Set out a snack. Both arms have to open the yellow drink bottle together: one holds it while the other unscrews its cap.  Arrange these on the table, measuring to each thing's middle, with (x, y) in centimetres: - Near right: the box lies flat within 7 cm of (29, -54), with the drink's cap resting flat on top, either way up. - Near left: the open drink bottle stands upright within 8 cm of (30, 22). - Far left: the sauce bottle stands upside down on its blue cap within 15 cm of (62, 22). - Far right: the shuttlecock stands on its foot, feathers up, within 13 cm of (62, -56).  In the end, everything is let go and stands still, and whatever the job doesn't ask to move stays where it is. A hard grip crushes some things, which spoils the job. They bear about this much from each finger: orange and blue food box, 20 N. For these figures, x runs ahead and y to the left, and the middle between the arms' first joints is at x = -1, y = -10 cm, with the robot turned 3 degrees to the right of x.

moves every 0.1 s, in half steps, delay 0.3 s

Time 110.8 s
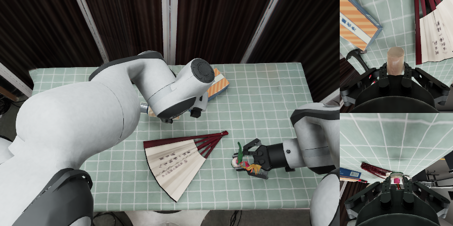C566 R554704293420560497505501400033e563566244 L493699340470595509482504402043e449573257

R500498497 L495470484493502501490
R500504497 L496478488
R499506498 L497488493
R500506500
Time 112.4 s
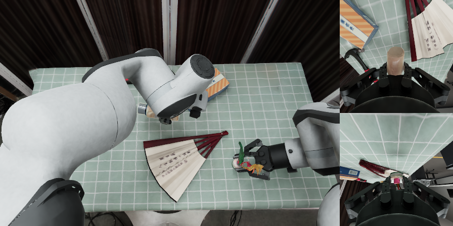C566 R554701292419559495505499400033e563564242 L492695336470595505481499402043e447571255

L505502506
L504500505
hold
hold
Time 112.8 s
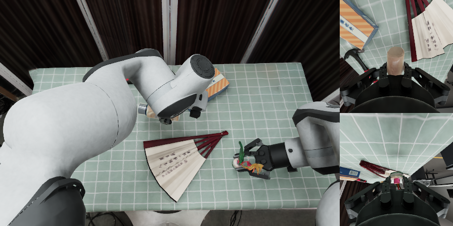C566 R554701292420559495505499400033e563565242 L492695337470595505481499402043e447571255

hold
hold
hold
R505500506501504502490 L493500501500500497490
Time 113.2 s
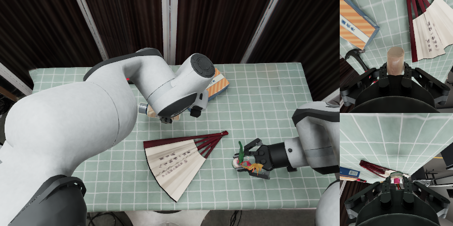C566 R554701292420559495506499400033e563565242 L492696337471595505481499402043e447572256

R508500514501506502490 L487498503501498494490
R522500531501512502490 L468498508500498484490
R533502548501520502490 L449496510497498477490
R547504568501528502490 L425494512498496468490
R557504577500534503490 L407488508497496464490
R563506585497536503490 L399480505498496463490
R565506587497536503490 L401474498500496462490
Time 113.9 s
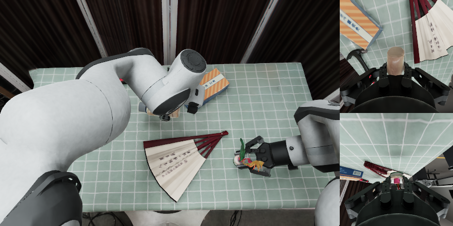C566 R557701297420559500501501400033e564566244 L490697341481598503482500402043e444571256

R564504589495536504490 L405474494500496462490
R562504589495538504490 L411474492500496462490
R560502590495538504490 L414478492498496463490
R562502589495538504490 L417480495498496463490
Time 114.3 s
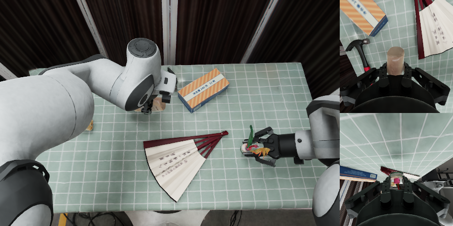C566 R566702309421560513486502401033e566569248 L476696346503600501485501401043e435569255

R562502589495538504490 L419482498498496463490
R563504591497538503490 L420482500498496463490
R566506591497538503490 L422484499498496463490
R566508591497538503490 L425488499494496461490
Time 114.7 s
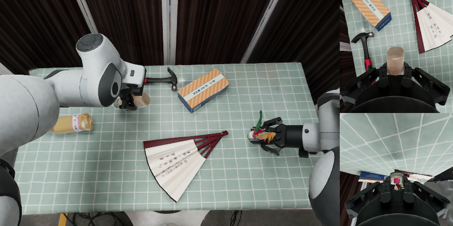C566 R574703321423559525470502405033e567572253 L463694349525597500489503401043e426568253

R568508591496538501490 L428490504493498459490
R568506591496538501490 L432490511493498457490
R570506593496538501490 L437492520495498455490
R570504593497540503490 L438492525495498453490
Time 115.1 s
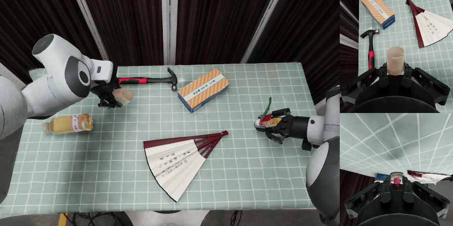C566 R582704333428559537455502411033e569576257 L449692350542591501493505400043e418568253

R570504593497540503490 L437492527495498453490
R571504592497540503490 L437492527494498451490
R571504592497538503490 L437490530494498451490
R571504592497538503490 L434490530494498451490
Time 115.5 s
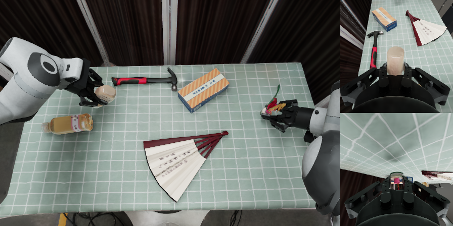C566 R589704344434559547443502418033e571579260 L438691352558581501495504400043e409571254

R574502592497540503490 L433490531495498453490
R574502592498540504490 L430490531497498451490
R573504590498540504490 L431492530495498453490
R569506583498536504490 L436492529496498454490
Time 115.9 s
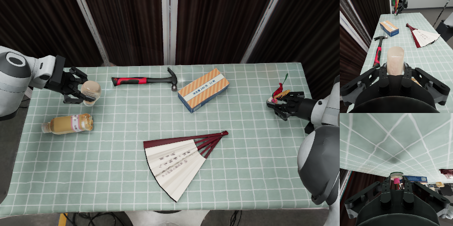C566 R599706357443559557430502429033e572584264 L426689356576565501499503400043e396581258

R556504563498528504490 L456494522497498464490
R550512552498524504490 L467504519497500471490
R544516545500524503490 L479510515497500474490
R540516537500522503490 L488506510496502480490
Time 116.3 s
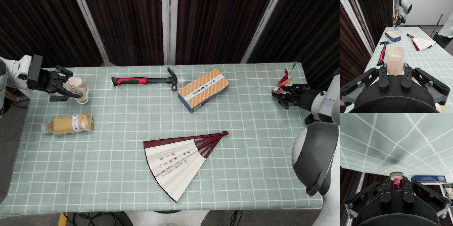C566 R605707367451559564421501438033e573588268 L416689359586550502501502400043e387590261

R533520528500518503490 L492512506497502484490
R526518520498514504490 L497512503498502488490
R525516516500512503490 L499512498498504491490
R524512514500512503490 L502510496498504491490
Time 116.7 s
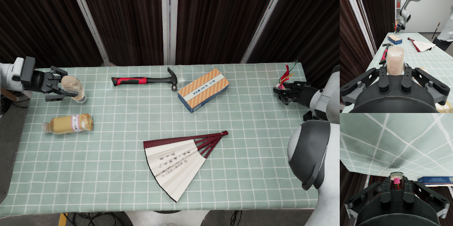C566 R609711372455559567417501444033e574593271 L411692362591541503503501400043e381599264

R524504514500512503490 L502504493498504494490
R521502514500512503490 L502506493498504494490
R521502514501512502490 L504506492499504496490
R520502512501512502490 L504506492497504497490
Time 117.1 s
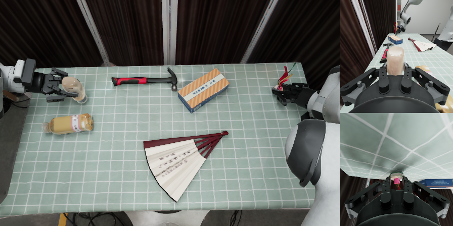C566 R610715373456560567417500444033e575596272 L410695363592539504504501400043e380603265

R522500511501510502490 L504504492
R522498511501510502490 L503504495
R520498509501510502490 L503502495
R520498509501510502490 L503500495
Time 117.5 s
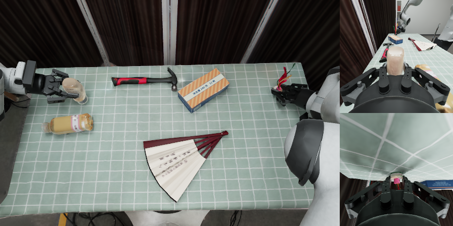C566 R610716373456559567416500445033e575597273 L410697362592538504504501400043e379604265

R519498508500508500490 L505498493
R521496506500508500490 L505498493
R521496506500508500490 L505498493
R521498506500508500490 L505498493
R518498506500508500490 L505498496
R512498506501506502490
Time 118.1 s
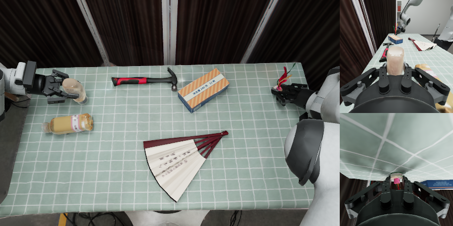C566 R610716374456559568416500446033e575597273 L410697362592538503503500400043e379605265

R505498503
hold
hold
hold
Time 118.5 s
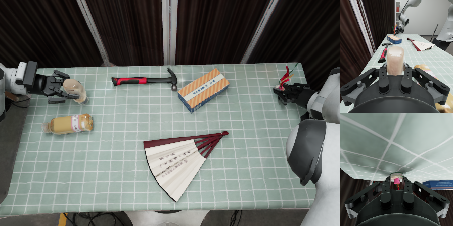C566 R612716374458559569415501448033e576598273 L411697362593538502502500400043e380605266

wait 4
R500496500500500500540
R502496499500500500540
R502496499500500500540
R500496497500500500540
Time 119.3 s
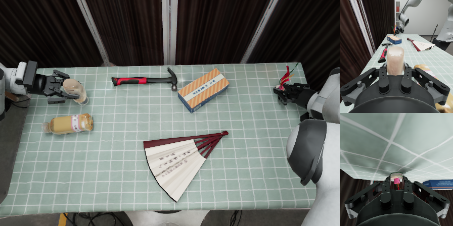C566 R612716375458559569414500449033e576598273 L411697362593538501502500400043e380605266

R500496497500500500532
R500496497499500498520
R504492492499500498509
R507488487
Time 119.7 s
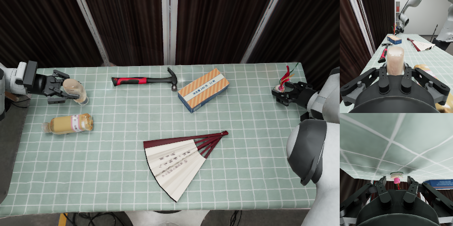C566 R612716375458559570414500449076e576598273 L411697362593538501502500400043e380605266

R514476473
R521464460
R528448439
R528438423
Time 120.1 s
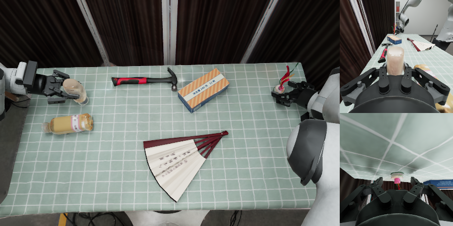C566 R613716374459559570414500449085e576597272 L411697362593538501502500400043e380605266

R515432411497496503500
R502430406496494501500
R475436405492494499500
R452442408487492497500
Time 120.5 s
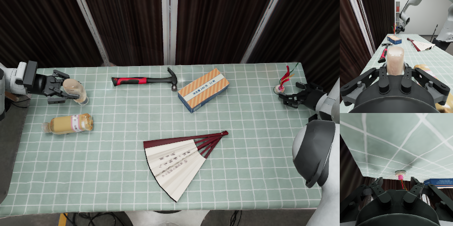C566 R619711370461560570413502451085e577594270 L411697362593538501502500400043e380605266

R432448409482492494500
R419452409478494489500
R413454411477494488500
R410456411477494488500
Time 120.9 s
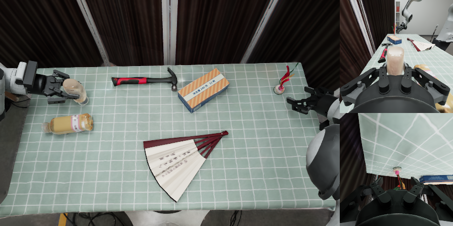C566 R620703360461562568413501450085e576584263 L411697362593538501502500400043e380605266

R411458418478494489500
R411462425478496489500
R408470446478496489500 L497498500502500499540
R403476463478496489500 L497498500502500499540
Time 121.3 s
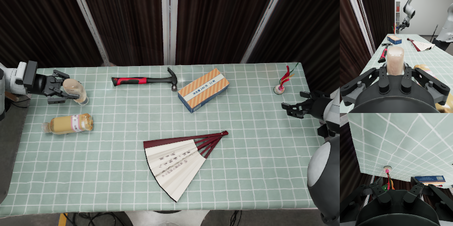C566 R610698351465571561414502449085e569574255 L411697362593538501502500400043e380605266

R398482482478494489500 L497498500502500499540
R397486493477494488500 L497500500500500500536
R396488499477494488500 L498502501501500502524
R399490502479494486500 L500502500501502502512
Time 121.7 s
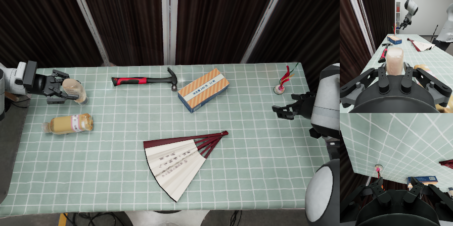C566 R598693347469578554414501449085e562568248 L411697362593537502502500400055e380605266

R402490502480494488500 L493500501
R403490501480496488500 L487498500
R406490501480496488500 L469492499
R408490504480496488500 L452486498
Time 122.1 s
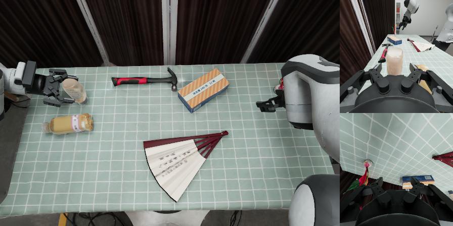C566 R582692351474586544415501447085e556566246 L410696362593537502502500400085e379605266

R412492512482496487500 L432482496
R417496518480496485500 L418480494
R425504527480496485500 L417488487496502508500
R432516537480496485500 L424496482494502512500
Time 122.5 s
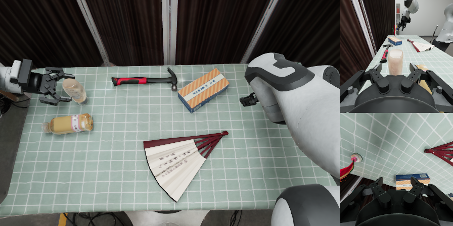C566 R569691353478591535415500447085e551566245 L407693362593536503502501400085e379605265

R437528543477494485500 L444508468495500522500
R441538548475494484500 L463516458493500529500
R442540552473496483500 L481522441493498539500
R441540555475496482500 L493524428492496548500
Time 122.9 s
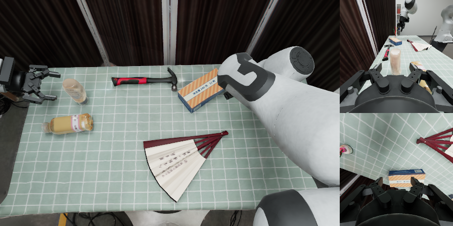C566 R555689358483594529416501446085e546567246 L395689361593537504504501400085e376605263

R441538555475496482500 L501524412493496555500
R441536555475496482500 L504522399492496557500
R443534556474496480500 L501522393494498559500
R446532557475496479500 L500522392495498558500
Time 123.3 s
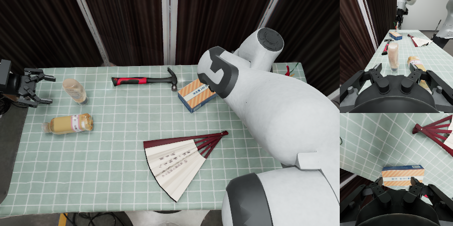C566 R544692365487597518416499446085e539573253 L392692358588548506507500400085e378599260

R468526544482496481500 L498518412497500544500
R473524540483496483500 L498518417497500541500
R478522533485496484500 L494518425499500540500
R480518529485496484500 L490520431499500540500
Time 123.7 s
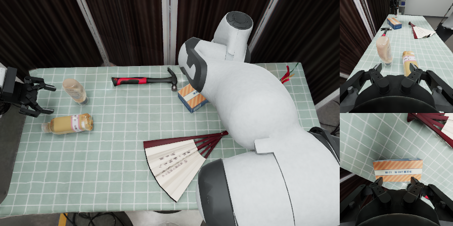C566 R531696374493599507417498445085e532583262 L393694347574567507511498401085e387583254

R490512523486498486500 L492514442498502532500
R494512521489498486500 L493510447498504530500
R495512517489498486500 L490508452499504527500
R498510514490498488500 L489508455499502527500
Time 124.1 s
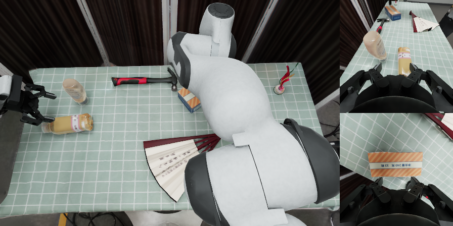C566 R526698378496600503417498444085e529590266 L393696342566575508514499401085e392576250

R500510513490498488500 L489508458497502525500
R504508512490498488500 L489506458498502522500
R509508508491498489500 L490504462496502521500
R510508510491498489500 L490502465496502521500
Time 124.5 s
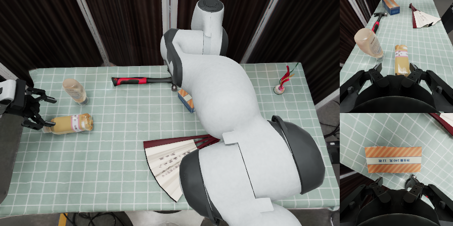C566 R522699381498600499417498444085e527595269 L394698338560579508514500401085e396573248

R510508510491498489500 L490502465496500521500
R511506507492498491500 L489502468498500520500
R512506506492498491500 L491502469497500518500
R516504500495498491500 L489500470498502517500
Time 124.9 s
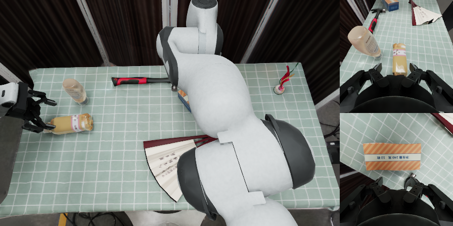C566 R520700383500600497417498444085e526599271 L394698336557582508514500401085e398571247

R519504498495498491500 L487500474497502515500
R519502495494498492500 L488498476498502514500
R519502495494498492500 L488498479498502514500
R516502497495500494500 L492498481499500511500
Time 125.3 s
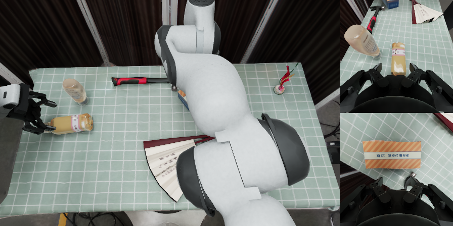C566 R519700384501600496418499443085e526601272 L394699335555583508514500401085e399570246

R510502500 L496496485499500508500
R506502501 L498496491
L499500496
hold
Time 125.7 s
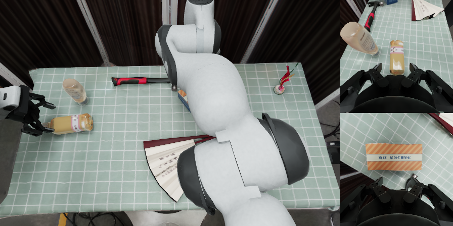C566 R522701384504600494418500443085e527602273 L392699332550586507514500401085e401569245

L500506503
L499506506
L499506506
L499504506
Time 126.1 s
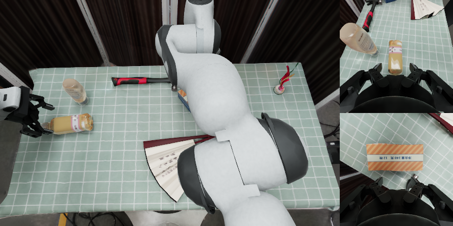C566 R522701384504600494418500443085e527602273 L392698331549587507514500401085e403567244

L499504506
L499504506
L499504506
L499504506
R499508498 L505510506
R499518498 L508514507
R502544499 L520526509
R503568500501502502500 L532536511
R501586502 L543550512
R500594503 L550560511
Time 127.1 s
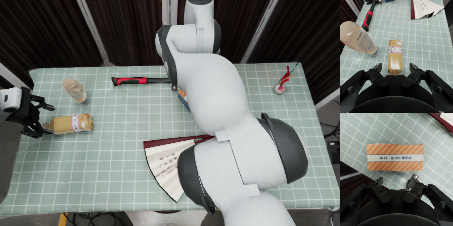C566 R522701384505600493418500443085e527603273 L393699331549587507514500401085e402568245

R501578494504500505500 L550562508
R503558485502496506500 L545558508
R506530472503484507500 L536544507502496496500
R505510462503472507500 L529530507502496496500
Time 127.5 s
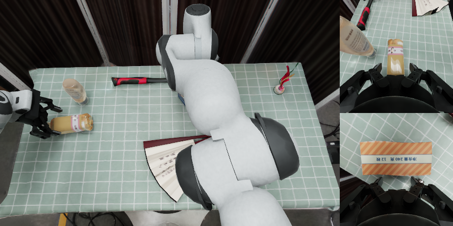C566 R524714383507599493418502443085e526607275 L398708332548587505512499401085e401571249

R507498448502456509500 L521516506502496496500
R509490434501448507500 L516506507505496496500
R512488426501442507500 L513498507505496496500
R516488421501440507500 L511494507505496496500
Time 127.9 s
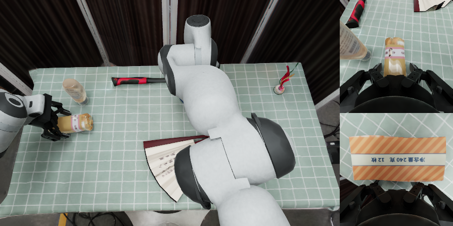C566 R526719380508600494423502436085e526607275 L402715332548587504512498401085e399574253

R520488420501440507500 L511494507505496496500
R526490420499438506500 L509494505505496496500
R529490425501438504500 L511494504
R532490428501438504500 L510496502
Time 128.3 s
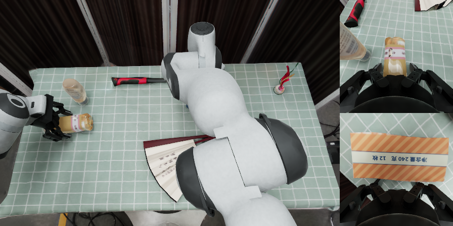C566 R529719374508600495440501420085e526600272 L402715332548587505513498401085e399574253

R539490437501450507500 L507498499502500499460
R547490444501460507500 L503500497502502499460
R563490457501486507500 L500498497502502499460
R575490468502508506500 L497498497500502500460
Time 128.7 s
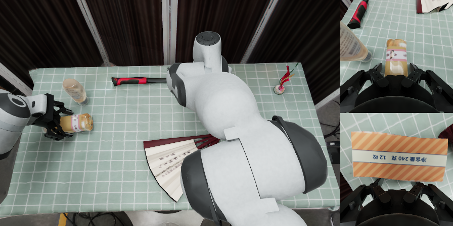C566 R535719366510599497467500405085e529592268 L403715334550587507515499401085e399574253

R582490475504528505500 L497500497500500500460
R586492477504540505500 L499498498500500500460
R585494472504548505500 L499490498500500500460
R582494468505552506500 L499480498
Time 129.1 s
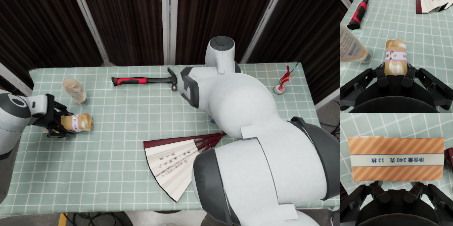C566 R546718362509600496467499405085e533589267 L404715333550587507515500401058e399574253

R577494458505554506500 L499454498
R573494454505556506500 L499428498
R570494446505556506500 L500404497
R569494442505556506500 L502382496
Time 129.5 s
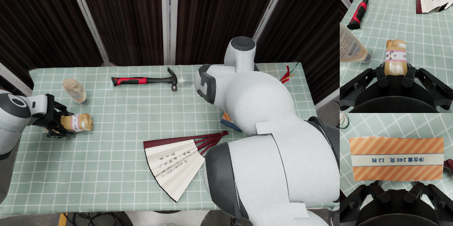C566 R559718360509599494448500415085e537588268 L404715333550587507515500401058e399574253

R565494434507556505500 L502390493
R562494430507556505500 L502404490
R557492424507556505500 L504432489
R552492417507556505500 L506456488
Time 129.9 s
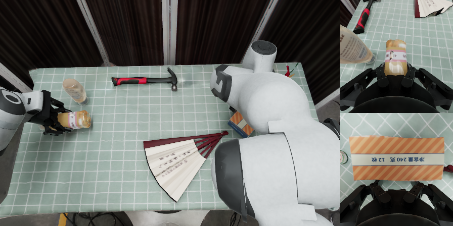C566 R574718353507599492424500435085e540586267 L403706335550586508513501401058e402571250

R545492412507554505500 L506470488
R540492409507552505500 L505474491
R529492402505540506500 L505474493
R521492398505528506500 L503472495
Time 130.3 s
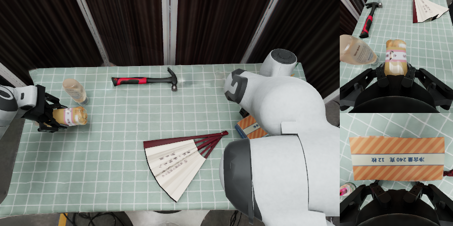C566 R584718344506599491409502459085e543583265 L403700334549587508513502401058e405568246

R513492395507516505500 L503472497
R506492393507510505500 L502476499
R503492389507506505500 L499484498
R502490388507502505500 L499494498
